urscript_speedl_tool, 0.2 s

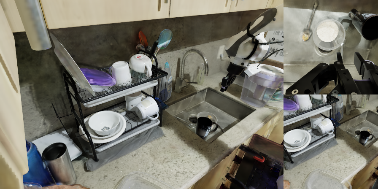R 494 486 845, -17 98 2, -76 -12 -64, 27. Camera 816, 0 53 85, 100 -1 0

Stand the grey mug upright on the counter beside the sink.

speedl(in_tool([-0.079, 0.136, 0.044, -0.15, -0.11, 0.50]), a=5)
rq_move(177)
